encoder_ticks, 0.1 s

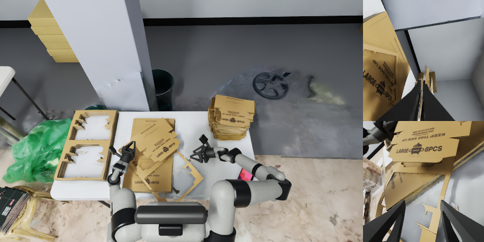R joints -36 59 -65 -97 61 8 -41, 393 -91 148, 13 88 -46, 78 -38 -50, 50. L joints 30 19 21 -117 96 32 -6, 468 256 163, 95 -30 -5, 0 -18 98, 3. Camera -81 -35 1260, 53 1 -85, -1 -100 -1
1637,2718,1313,948,2737,2141,1579,50,2385,2260,2290,716,3140,2418,1976,3

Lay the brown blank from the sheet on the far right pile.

1663,2729,1319,944,2798,2135,1587,50,2398,2238,2269,696,3132,2396,1985,0
